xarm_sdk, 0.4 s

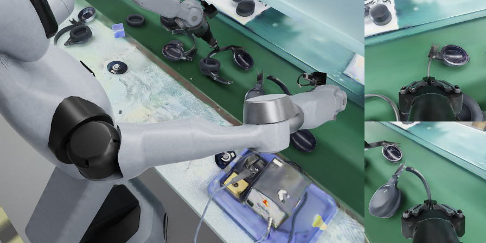R 729 -324 62, 44 41 -80, 67 -74 0, 5. L 746 82 48, 51 -15 -85, -28 -96 0, 4. Camera -58 -512 971, 38 39 -84, 72 -70 0
right.set_servo_cartesian([729.0, -323.5, 61.9, -179.7, -37.2, 42.1])
right.set_gripper_position(50)
left.set_servo_cartesian([745.6, 82.2, 48.5, 179.9, -31.9, -15.9])
left.set_gripper_position(38)

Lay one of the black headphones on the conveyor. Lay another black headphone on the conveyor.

right.set_servo_cartesian([738.0, -320.7, 55.4, -179.9, -37.8, 42.3])
right.set_gripper_position(5)
left.set_servo_cartesian([743.1, 79.8, 37.1, 179.9, -31.8, -16.0])
left.set_gripper_position(0)
